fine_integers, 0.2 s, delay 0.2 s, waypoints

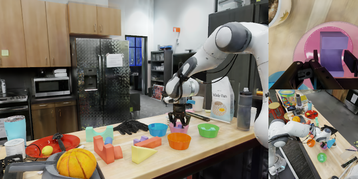R 562 -216 27, 0 0 -100, -99 -15 0, 50. Camera -79 663 440, 76 -63 -15, -64 -77 -2
56158,-21617,2673,23811,-20472,76,5035

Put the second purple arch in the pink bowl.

56507,-19381,7117,20708,-23595,2,8780
